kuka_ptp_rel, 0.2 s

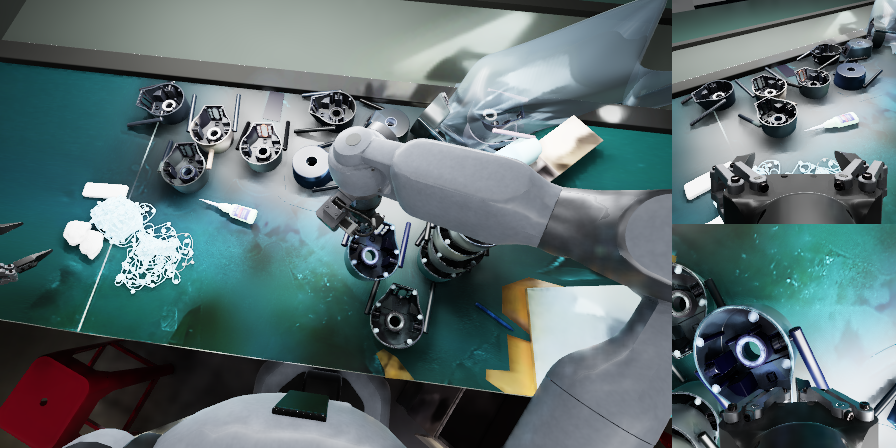R joints -130 -68 93 96 19 -10 -75, 441 -56 151, 1 -6 -100, 55 83 -5, 6. L joints 125 -40 -110 -94 -39 23 74, 302 569 260, 71 -40 -58, -49 -87 -1, 90. Camera 187 -30 867, 34 4 -94, 13 -99 0

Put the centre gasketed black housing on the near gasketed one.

R: PTP_REL {A1 4.73, A2 3.66, A3 -1.44, A4 9.00, A5 7.25, A6 -8.23, A7 4.34}
R: GRIP(0.0)
